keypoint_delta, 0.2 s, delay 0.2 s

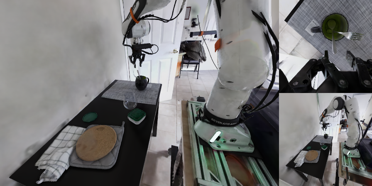R -26 286 863, 1 100 -1, -89 0 -46, 45. Camera 479, -2 54 84, 100 4 0

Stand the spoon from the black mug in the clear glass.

R501551499504500507497501501
